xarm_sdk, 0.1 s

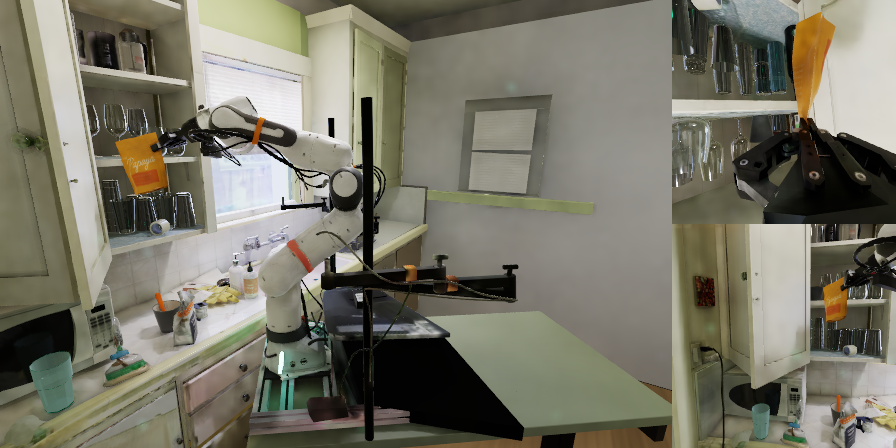R 406 -172 703, 92 -2 -39, 7 99 11, 5. Camera -94 1001 715, -7 -97 -23, -100 8 0
arm.set_servo_cartesian([405.8, -171.9, 703.3, 164.7, 66.4, 162.2])
arm.set_gripper_position(48)

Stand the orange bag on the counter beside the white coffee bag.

arm.set_servo_cartesian([402.3, -164.8, 665.4, 165.4, 60.3, 160.8])
arm.set_gripper_position(0)
